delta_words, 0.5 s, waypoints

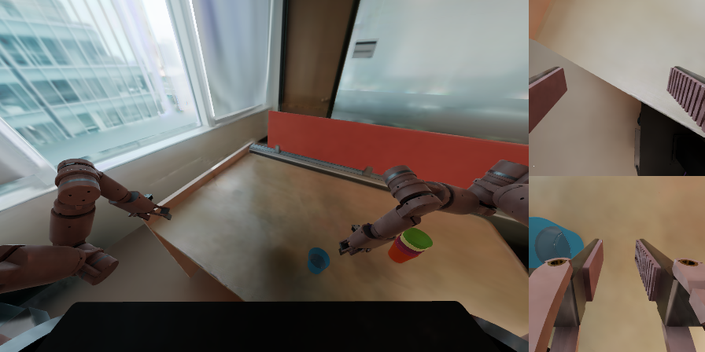R 304 552 265, -5 98 19, 100 5 1, 29. L -435 513 383, 2 96 29, 100 -2 1, 81. Base. Camera 675, 0 61 80, 100 0 0

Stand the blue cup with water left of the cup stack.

R left 48 near 15 tipaway 1 cw 1 tipleft 5 open 1 L right 0 B500500500
